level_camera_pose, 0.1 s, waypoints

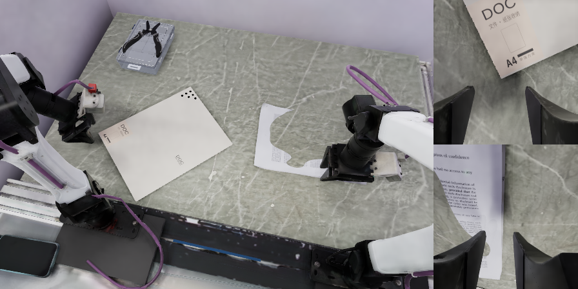R 289 685 283, 7 100 -3, -16 -1 -99, 34. L -351 678 408, 56 82 10, 16 2 -99, 60. Camera 717, 0 88 47, 100 0 0
R572671321507600497484499401034 L412669352556582510516502401060

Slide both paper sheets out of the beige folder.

R572675320506600498484499401034 L415673350557582507514498401060
